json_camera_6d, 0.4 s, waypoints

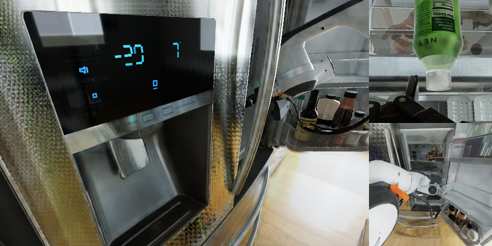R 215 -65 798, -63 32 71, -62 35 -70, 88. Camera 498, -3 -90 -43
{"arm": {"position": [0.215, -0.065, 0.798], "rotation": [0.475, 0.880, 0.019, -0.618, 0.349, -0.704], "gripper": 0.088}}

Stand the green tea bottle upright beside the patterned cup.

{"arm": {"position": [0.215, -0.068, 0.801], "rotation": [0.476, 0.879, 0.022, -0.623, 0.354, -0.697], "gripper": 0.087}}
